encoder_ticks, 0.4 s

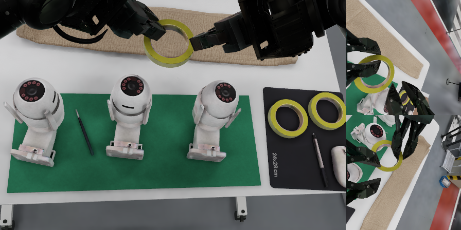R joints -73 -46 53 -93 -114 77 -43, 544 -172 258, 44 24 -87, 48 -87 0, 33. L joints -82 19 -72 -79 72 60 -4, 586 -80 233, 35 -54 -76, -84 -54 0, 17. Camera 152 -3 851, 35 -15 -93, -5 -99 14
1216,1519,2650,990,749,2922,1560,33,1116,2268,1230,1149,2863,2732,2008,17

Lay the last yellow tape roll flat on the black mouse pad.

1139,1578,2736,1063,831,2910,1667,34,1116,2268,1230,1149,2863,2732,2008,0
